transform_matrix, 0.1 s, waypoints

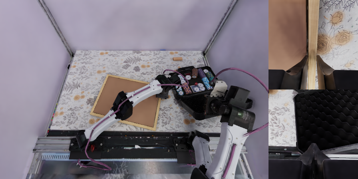R 150 -336 214, 63 1 -77, 1 -100 0, 0. L 305 -154 28, 37 -8 -93, -22 -98 0, 16. Camera -121 11 854, 51 2 -86, 0 -100 -2
right matrix: 0.773 0.011 0.635 0.150 0.006 -1.000 0.009 -0.336 0.635 -0.003 -0.773 0.214; gripper: 0.000
left matrix: 0.904 -0.219 0.367 0.305 -0.204 -0.976 -0.079 -0.154 0.375 -0.003 -0.927 0.028; gripper: 0.016

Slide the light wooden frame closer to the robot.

right matrix: 0.772 0.009 0.635 0.150 0.004 -1.000 0.009 -0.336 0.635 -0.005 -0.772 0.214
left matrix: 0.889 -0.184 0.420 0.304 -0.169 -0.983 -0.072 -0.158 0.426 -0.007 -0.905 0.035; gripper: 0.000
